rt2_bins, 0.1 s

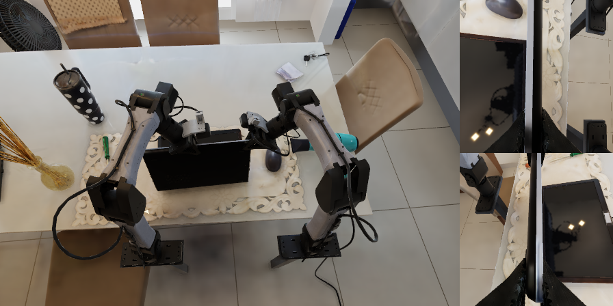R 281 -57 247, -17 76 -63, 98 6 -18, 13. L 271 101 247, -14 -54 -83, -97 -7 21, 13. Camera -123 21 996, 45 -3 -89, -5 -100 1

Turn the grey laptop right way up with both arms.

0 128 128 128 128 128 128 255 128 128 128 128 128 128 255
